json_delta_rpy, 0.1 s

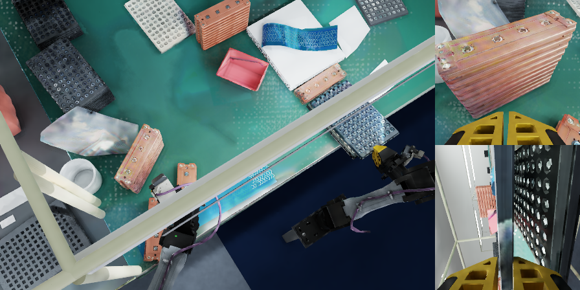R 97 -572 69, 99 1 -16, -16 3 -99, 7. L 354 95 156, 90 8 -42, 8 -100 -2, 0. Camera 58 72 1349, 25 -16 -96, -53 -85 0

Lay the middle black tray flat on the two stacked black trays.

{"right": {"position": {"x": -0.4, "y": 0.4, "z": -6.7}, "rotation": {"roll": 0.3, "pitch": -1.0, "yaw": -0.1}, "grip": 0.00}}
